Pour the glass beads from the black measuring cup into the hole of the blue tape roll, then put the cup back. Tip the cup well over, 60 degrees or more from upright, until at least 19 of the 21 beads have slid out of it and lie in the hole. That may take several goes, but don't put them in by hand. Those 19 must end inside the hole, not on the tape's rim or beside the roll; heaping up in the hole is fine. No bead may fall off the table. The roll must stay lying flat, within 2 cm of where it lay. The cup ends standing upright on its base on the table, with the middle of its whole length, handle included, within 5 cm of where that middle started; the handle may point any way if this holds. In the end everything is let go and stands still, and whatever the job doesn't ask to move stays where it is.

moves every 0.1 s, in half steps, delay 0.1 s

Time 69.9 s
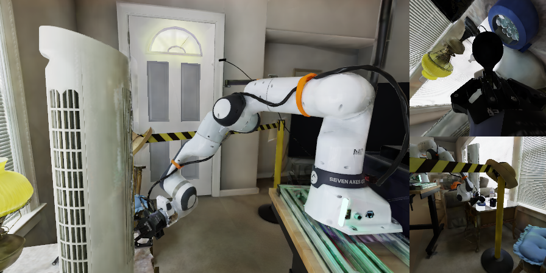C510 R427621404434510425555574462023e531512433

R521504504542470529490
R524504508544468531490
R524504512544468531490
R525504518544466531490
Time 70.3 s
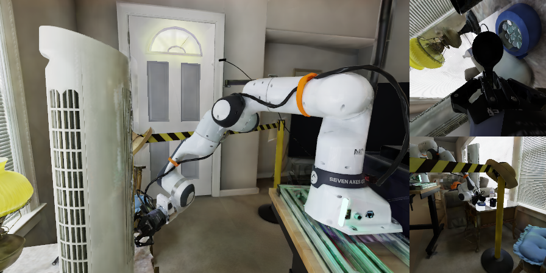C510 R429622406442517420547587484023e530512432

R526504522544466531490
R525506526544466531490
R525508528542466531490e488486488
R526510530542464531490
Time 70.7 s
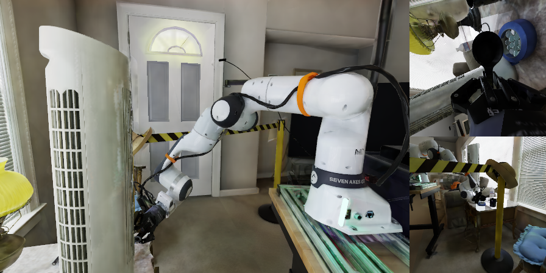C510 R431623410451526417535593509023e529511430

R526512532542464531490
R524512534542464531490
R525510538540464532490
R526512542540464530490
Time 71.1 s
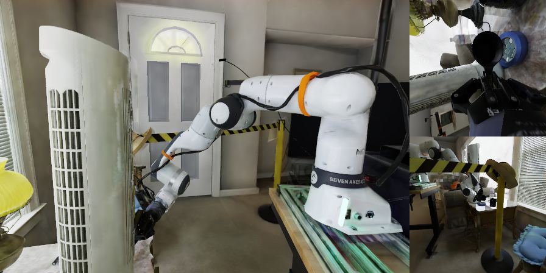C510 R433626414461537416518593532023e528511428

R524512546540462530490
R523514549538462530490
R521514549538462530490
R521514551538462530490
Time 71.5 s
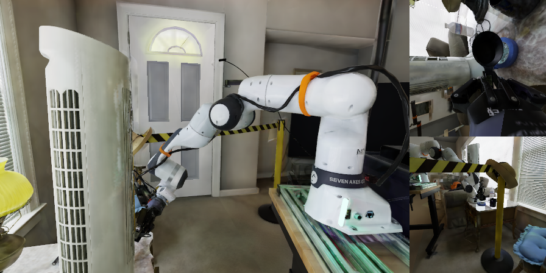C510 R435627420468546417501587549023e527511428

R519518551537462528490
R518520554537462528490
R516520556537462528490
R512524557539462528490
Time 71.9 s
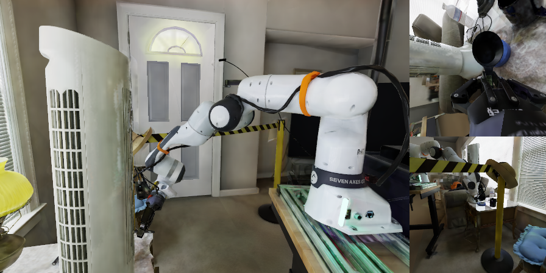C510 R437628426476557421480577561023e526511427

R510526559539462528490
R508526559539462528490
R508526559537462528490
R508526559537460528490
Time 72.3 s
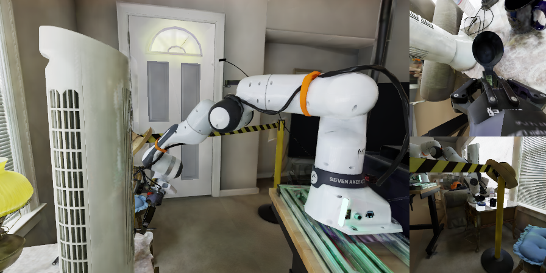C510 R437631434483569429457559568023e526511425

R506526558537460528490
R506526558537460528490
R504526556537460526490
R503524554537458526490
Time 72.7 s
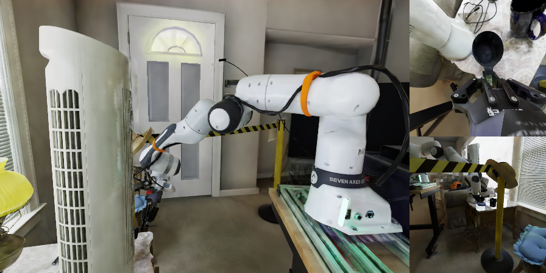C510 R437633440485577438439543567023e525511424

R503524552535458524490
R503522550535458524490
R500522549535458524490
R500524547535458524490
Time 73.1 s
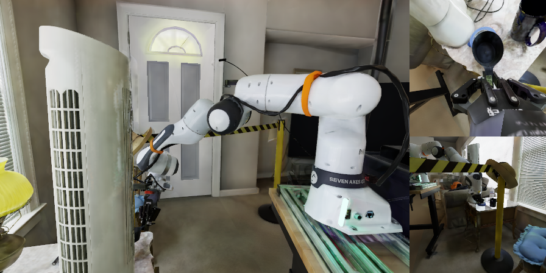C510 R435636446487585450421521557023e524511422

R501526542534456522490
R505530540534456522490
R510536533527464518490
R515540528520472511490
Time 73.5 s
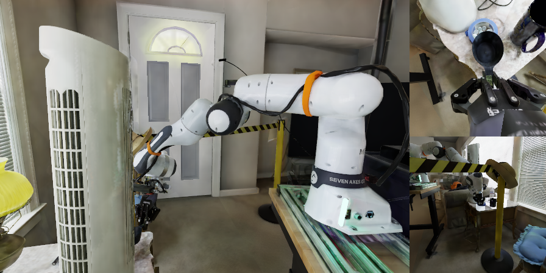C510 R432637450485590459410505544023e523511420

R519540525516480507490
R517538526513484506490e510518512
R512530524511490506490
R507528519507492505490
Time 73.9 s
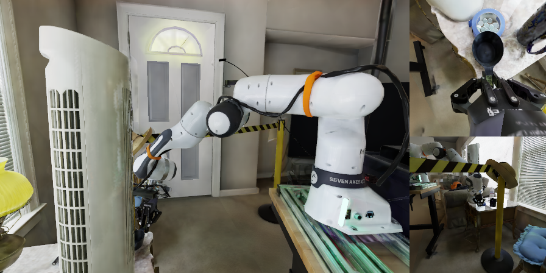C510 R433642451487593465406500535023e523513419

R505526517503496506490
R505528519501498506490
R503526520501498506490
R503522520501498506490
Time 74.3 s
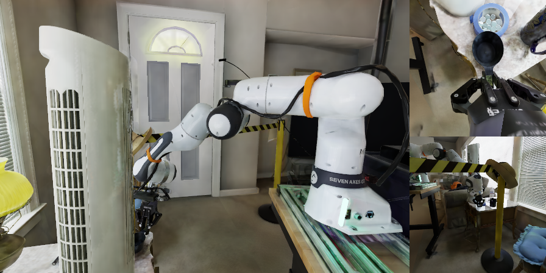C510 R433644451488593466406500533023e523515419

R503516520501498506490
R505512517
R505510517
R505508517
